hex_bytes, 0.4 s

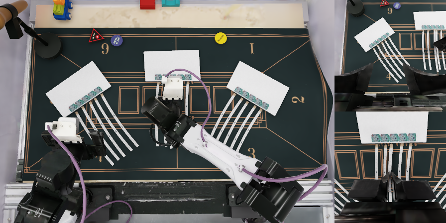R 16 772 121, 0 76 65, 100 2 -3, 8. L -249 662 11, 1 62 79, 100 -1 0, 93. Camera 813, 1 99 12, 100 -1 0

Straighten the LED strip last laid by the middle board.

81C8138397E87E67F2FD880080080080080080000B
